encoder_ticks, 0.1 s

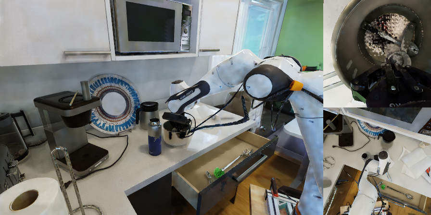R joints -9 26 -18 -102 -1 130 68, 596 -304 41, -1 -16 -99, 100 -6 -1, 6. Camera 288 537 551, 43 -83 -36, -89 -46 0
1951,2340,1843,889,2041,3529,2822,6

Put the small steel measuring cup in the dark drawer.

1951,2342,1844,894,2040,3523,2818,0
